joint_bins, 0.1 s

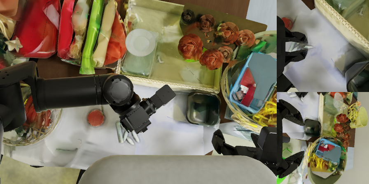R joints 37 -8 -3 -160 -5 82 7, 272 -221 182, 57 10 -81, 16 -99 -1, 92. L joints -38 32 -77 -98 111 57 68, 232 68 28, 1 0 -100, -60 -80 0, 21. Camera 161 43 955, 19 5 -98, 27 -96 0

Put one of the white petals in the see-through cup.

128 128 128 128 128 128 128 255 128 127 128 129 127 128 127 55
